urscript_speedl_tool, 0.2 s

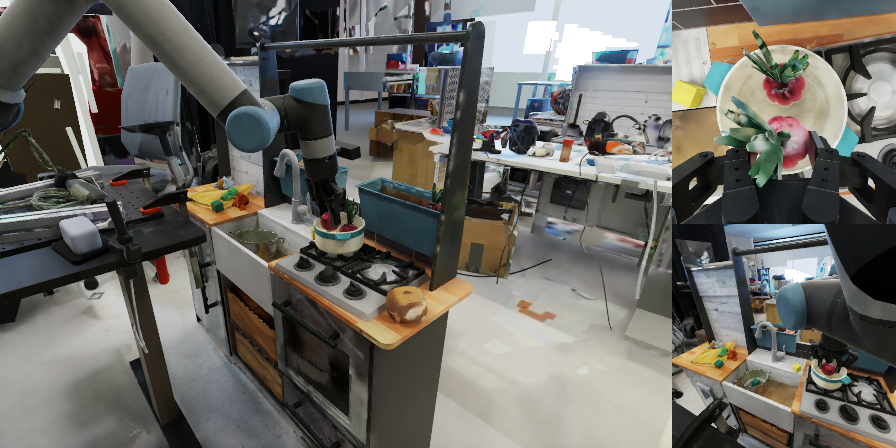R -16 331 824, 14 99 10, 57 0 -82, 43. Camera 451, 0 39 92, 100 0 0

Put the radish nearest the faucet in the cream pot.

speedl(in_tool([0.000, 0.000, 0.059, -0.01, -0.03, 0.01]), a=5)
rq_move(247)
